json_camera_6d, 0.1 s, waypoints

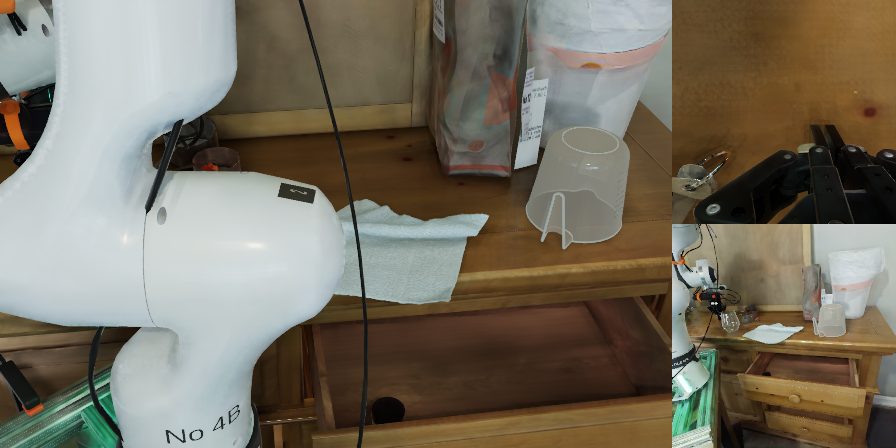R -367 -34 1045, -1 80 59, -100 5 -8, 6. Camera 604, 0 -81 -58
{"arm": {"position": [-0.367, -0.034, 1.045], "rotation": [0.095, 0.593, -0.800, -0.995, 0.051, -0.080], "gripper": 0.006}}

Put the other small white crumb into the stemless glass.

{"arm": {"position": [-0.337, -0.096, 0.975], "rotation": [0.112, 0.584, -0.804, -0.994, 0.057, -0.097], "gripper": 0.000}}
